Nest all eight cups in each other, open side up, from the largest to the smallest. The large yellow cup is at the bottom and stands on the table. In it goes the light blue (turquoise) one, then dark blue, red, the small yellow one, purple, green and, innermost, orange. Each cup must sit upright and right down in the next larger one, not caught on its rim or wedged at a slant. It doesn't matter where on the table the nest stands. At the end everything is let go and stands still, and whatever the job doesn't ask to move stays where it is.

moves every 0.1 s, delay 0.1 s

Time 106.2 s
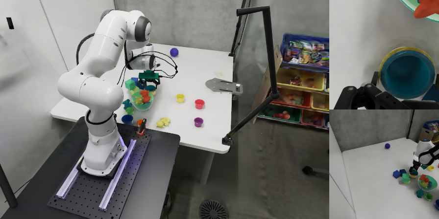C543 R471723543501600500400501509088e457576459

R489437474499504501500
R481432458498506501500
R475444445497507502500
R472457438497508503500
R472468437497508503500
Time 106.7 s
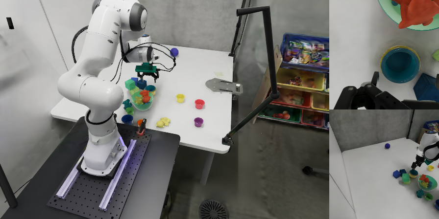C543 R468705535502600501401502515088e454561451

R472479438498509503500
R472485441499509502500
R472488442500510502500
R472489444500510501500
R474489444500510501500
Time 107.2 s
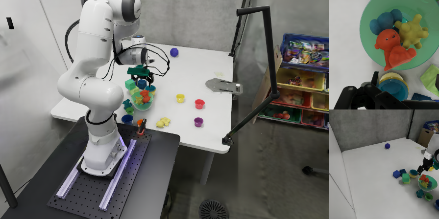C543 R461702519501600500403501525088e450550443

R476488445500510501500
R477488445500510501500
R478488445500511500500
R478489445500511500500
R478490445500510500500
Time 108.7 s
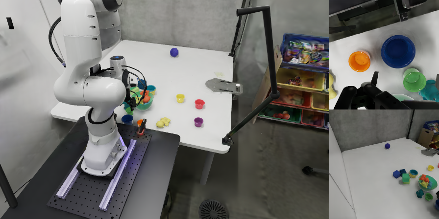C543 R438709468500600500416500555088e436541435

R499526489499502500500
R501525493
R500524495
R499521497
R499517499
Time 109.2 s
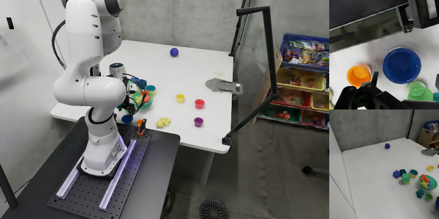C543 R438716465499600500417499556088e435547443

R500515499
R501513500499501499500
R501513500
R501513500
R500512500
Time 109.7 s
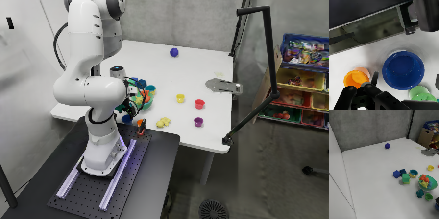C543 R438720465500600500417500556088e435551447

R500509499
R500506499
R500504500
R500503500
R500502500
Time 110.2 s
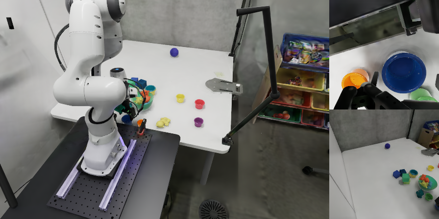C543 R438722465500600500417500556088e434553450

R500502499
hold
hold
hold
hold
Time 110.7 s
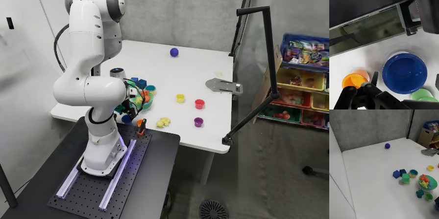C543 R438722465501600499418501557088e434554450

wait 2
R501503501
R501506502
R502508503
R501509502
R501510500
R501510499
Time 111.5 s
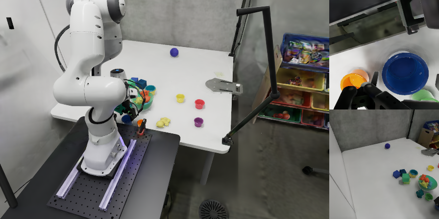C543 R438724466501600499418501557088e434556452

R500507499
R500505499
R500502500
hold
hold
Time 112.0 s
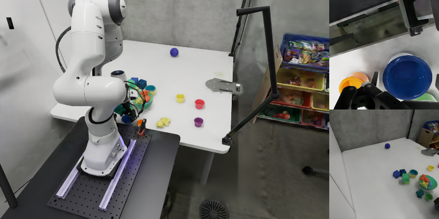C543 R438726465501600499418501557088e434558454

hold
R500501500501500501471
R500501500501501501471
R500501500500501501474
R501501499500500501484
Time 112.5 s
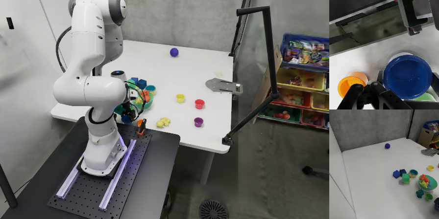C543 R438726465500600500418500557074e434558454

R501501499500500500486
R501501499500500500486
R501501499500500500486
hold
hold
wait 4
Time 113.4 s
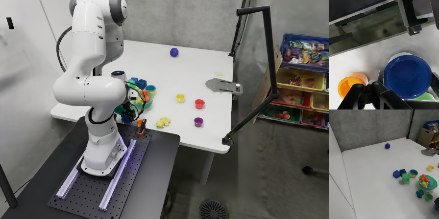C543 R438726465500600500418500557074e435558453

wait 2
R500493499
R500485499
R501467500499499500490
R501448501
R503429506499497500490
R503414510499495500490
R501428506500495500490
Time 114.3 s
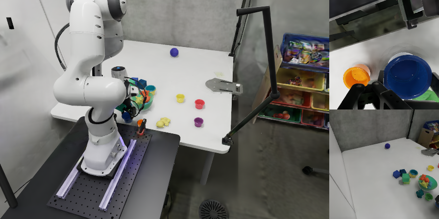C543 R439718468500600500417500556074e436551446

R505429511500494500490
R509432516500493500490
R513442525499492499490
R518451532499493498490
R518461534499493498490
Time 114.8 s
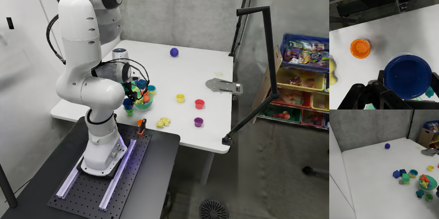C543 R443698476499600501413498550074e439535424

R516473537498493499490
R515482540498493500490
R515488541498493500490
R514493543497493500490
R514497545497492501490
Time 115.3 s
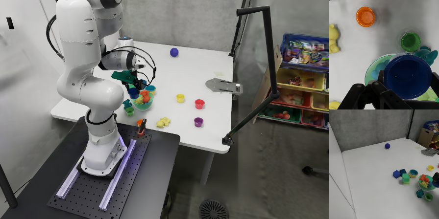C543 R451690492501600502409500541074e440535422

R514498546497492501490
R516499547497492500490
R516498547497492500490
R516497547497492500490
R517497548497492500490
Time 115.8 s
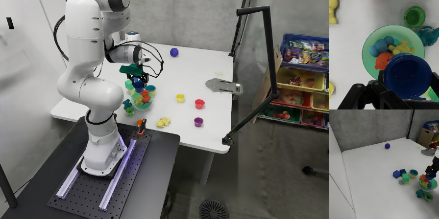C543 R457690509500600502405499532074e445540431

R518497548497492500490
R517497548497492499490
R516501548497493499490
R516504548497493499490
R516507547498493499490
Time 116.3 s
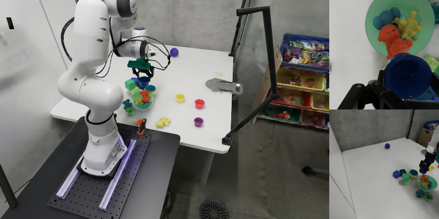C543 R464691524499600502403499525074e449546439

R515516544498494499490
R514522540497495499490
R511525535497495499490
R508518527497496499490
R505516520498497499490
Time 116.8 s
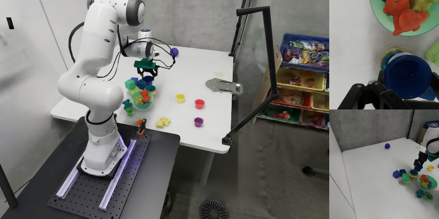C543 R469701537498600502402498519074e454558449

R503513514498498498490
R502510511498498498490
R502508510498498498490
R501505510499498498490
R501501510499498497490
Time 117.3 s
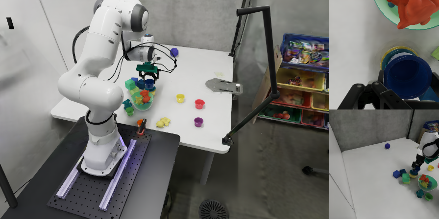C543 R470709539498600500402498519074e456565454

R500499509499498497490
R500498509500498497490
R499499508500498497490
R499499508500499497490
R499498508500499497490
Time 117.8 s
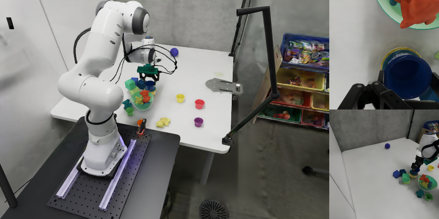C543 R471712539498600499402498518074e457567455

R499495509500499497490
R499493509501499497490
R498493509500499497490
R498493508500499497490
R498493508500499497490
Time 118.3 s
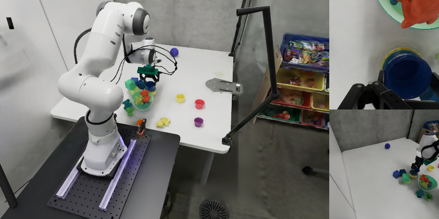C543 R471713540498600499402498518074e456568456

R498493507
R499494504
R500495501
R501497498
R501497497
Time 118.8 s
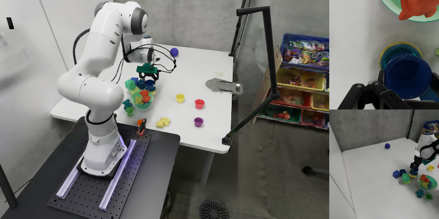C543 R470712542500600500401500516074e455568456

R501498496
R500497497
R499497497
R499497498
R499497499
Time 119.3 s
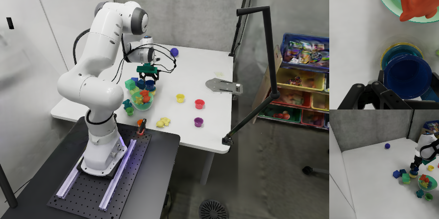C543 R471712542500600499402501517074e455568456

R499498499
R499498499
hold
hold
R498500499
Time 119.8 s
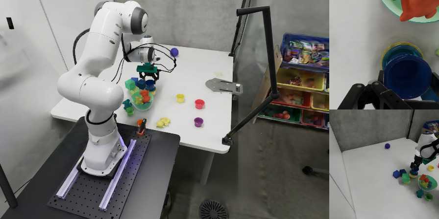C543 R471711542500600499402501517074e455568456

R498500499
R498500499
R498500499
R499500499
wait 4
R501502502
R501504505
R501508506
R502511506
R502516506
R502521506
R502525507
R503526509
R504522511
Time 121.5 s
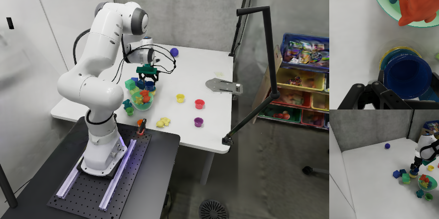C543 R470714540500600497402500517073e455569457

R504520511
R504519511
R504517511503500499490
R504517510503500499490
R504518509503500499490
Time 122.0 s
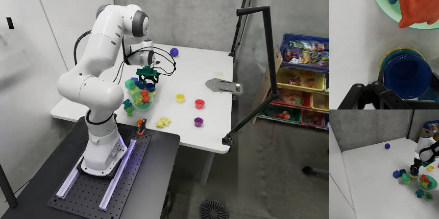C543 R469717540499600497401500517073e455571458

R504519507503500499490
R504517508503500499490
R505515508503500499490
R505512509503500499490
R506511509503500499490
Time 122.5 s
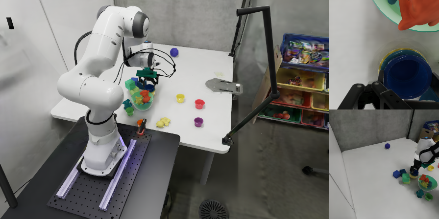C543 R469720539499600497401500517073e456573459

R506510509503500499490
R506510509503500499490
R505510508
R504508507
R502505505
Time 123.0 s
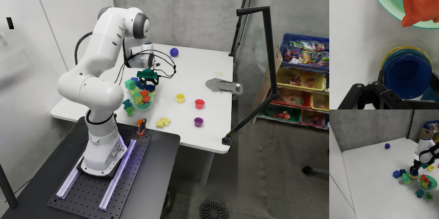C543 R470722541500600499401500517073e456574459

R501501503
hold
hold
hold
hold
R499499499500500500514
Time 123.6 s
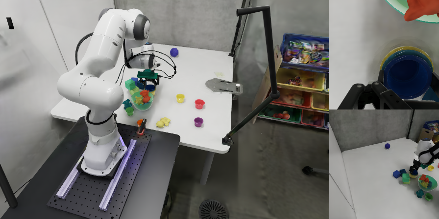C543 R471722542500600500401500517073e456575460

R499498499500500500513
R503494497500500500513
R507489496500500500505
R521487490
R532485484
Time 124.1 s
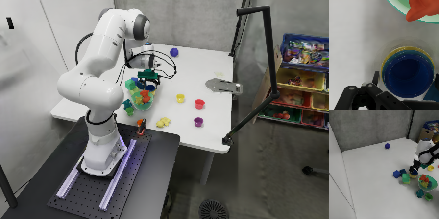C543 R472722542500600500402500518086e457575459

R533485483
R537487478
R537488475
R537489473
R538489473
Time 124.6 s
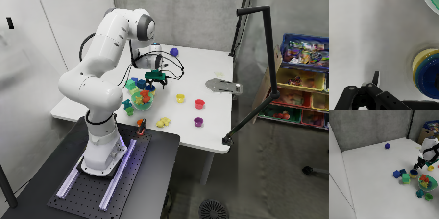C543 R487721537501600500402501519086e463575456

R539489472
R537489473
R538490473
R538490474
R537490475
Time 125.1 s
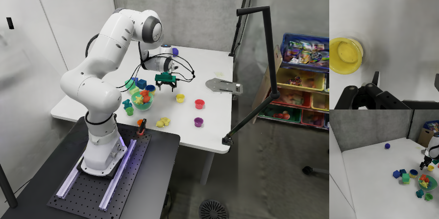C543 R502721530501600500402501519086e470574453

R538490475
R539489476
R538489478
R539490479
R540491479
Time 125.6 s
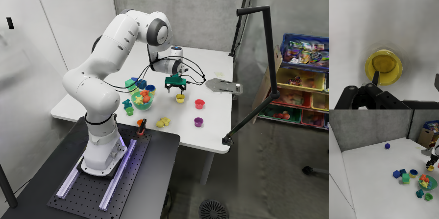C543 R520720521501600500402501519086e477574447

R539492479
R539494479499498502500
R540496479498498502500
R538498480498498503500
R540500480499498503500
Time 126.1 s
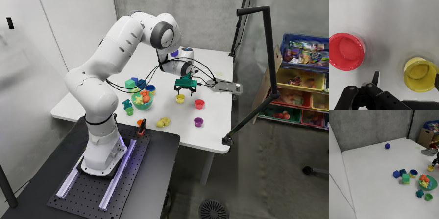C543 R536718514502600500402502519086e483575443

R539501481499498503500
R536502483499498503500
R526501488499498503500
R521502491500498503500
R516502493500498503500
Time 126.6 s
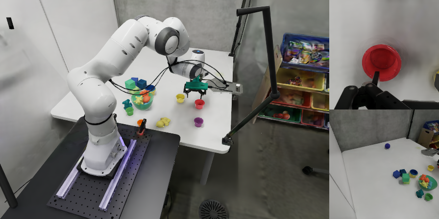C543 R550719507503600500402503518086e488579439

R514502494500498503500
R513502494499499504500
R511501494499499504500
R509501496500499504500
R506502497500499503500
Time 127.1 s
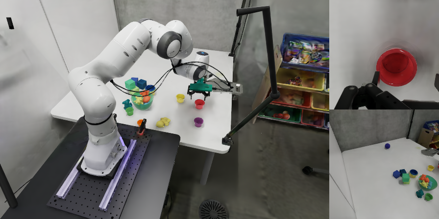C543 R555721505503600500402503518086e490581438

R504504497500499503500
R503505498500498503500
R503505498500498503500
R503503498500498503500
R502501498500499503500
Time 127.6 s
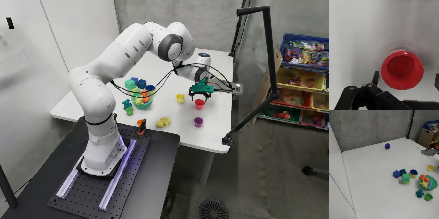C543 R556723505503600500402503518086e492584438

R501499499500499503500
R500497499500499503500
R500497499500499503500
R499497499500499503500
R499497499500499503500
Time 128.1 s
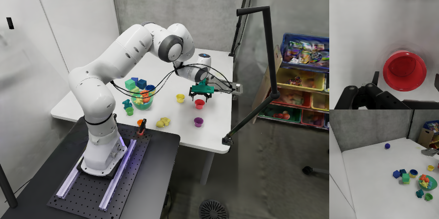C543 R557723504502600499402502517086e492584438

R498498500
R497499502
R497499502
R498500502
hold
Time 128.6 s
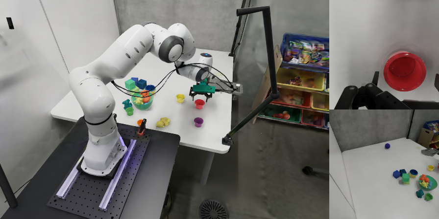C543 R557723504500600499401500517086e492585438

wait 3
R502503500
R503506500
R505508501
R503509500
R501509498
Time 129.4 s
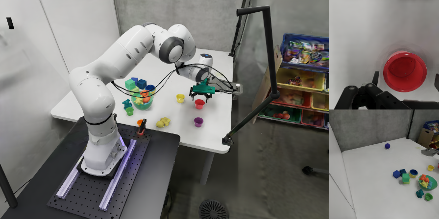C543 R557724504500600500401500517086e493586438

R499507498
R500504499
R501502500
R502500501
R502500501
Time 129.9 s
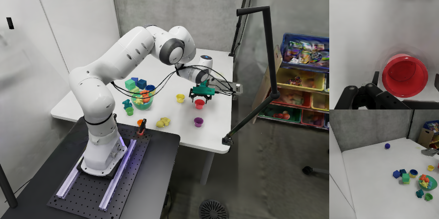C543 R557726504499600499401499517086e493587438

R502500501
R502500501
R502501501501500499468
R502502500501500499468
R502502500501500499471
R501502500500500499481
R501502500500500499486
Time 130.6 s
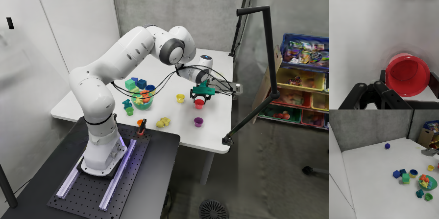C543 R557726504499600499401499517069e493587438

R501502500500500499486
R501502500500500499486
hold
R500502499
R500502499
R500502499
R500502498
R500502498
R499502498
R499502498
R499493498
R499484498
R491466502
R484448505
